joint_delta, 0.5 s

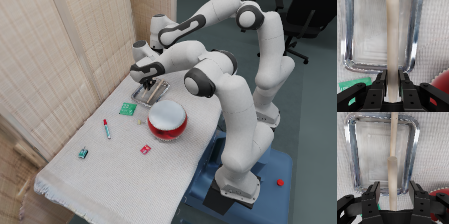R joints -20 30 31 -99 -2 125 49, 653 -122 190, -3 23 -97, -100 -10 1, 42. L joints -19 32 -1 -96 -6 130 23, 643 2 149, 1 -9 -100, -100 -9 0, 15. Camera 75 770 1092, 30 -55 -78, -88 -48 1

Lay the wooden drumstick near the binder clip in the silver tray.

R512515492492489527507501 L500500500500499500501486
